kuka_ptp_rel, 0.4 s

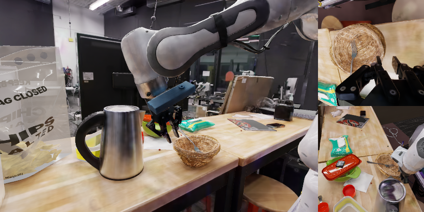R joints -10 -6 53 -117 -12 94 54, 363 258 128, -8 -43 -90, 15 89 -44, 29. Camera -21 618 323, 78 -60 -17, -61 -79 4

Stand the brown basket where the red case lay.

PTP_REL {A1 -0.39, A2 -0.72, A3 -0.38, A4 -3.46, A5 0.17, A6 3.14, A7 -0.35}
GRIP(30.1)
